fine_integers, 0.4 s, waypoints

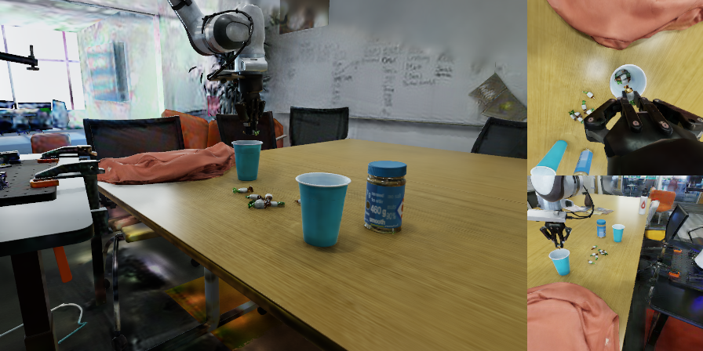R 672 171 159, 2 3 -100, 89 46 3, 21. Camera 158 -759 267, 50 83 -23, 86 -51 0
67220,17124,15862,16265,26820,514,2079

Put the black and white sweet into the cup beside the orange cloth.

66886,18122,15863,16876,26460,-32,0
